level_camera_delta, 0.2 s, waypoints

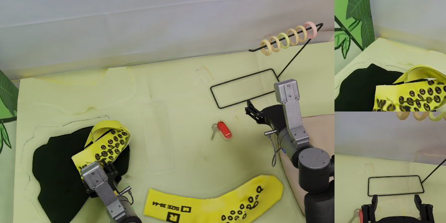R 247 942 359, -19 59 79, 97 -2 25, 70. L -183 1023 196, -46 57 68, 83 0 56, 47. Camera 1091, 0 94 33, 100 0 0

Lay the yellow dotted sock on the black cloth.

L500500500500500500459
